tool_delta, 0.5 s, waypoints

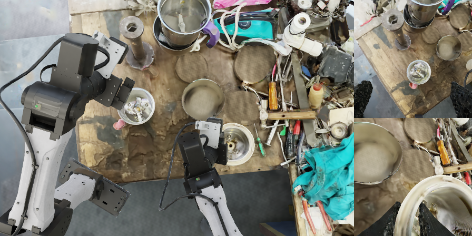R 127 1052 87, 40 71 58, 92 -35 -20, 24. L -141 784 200, 24 88 41, 87 -1 -49, 94. Camera 1188, 1 99 13, 100 -1 0

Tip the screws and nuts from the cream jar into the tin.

R520508490498507505476 L500500500
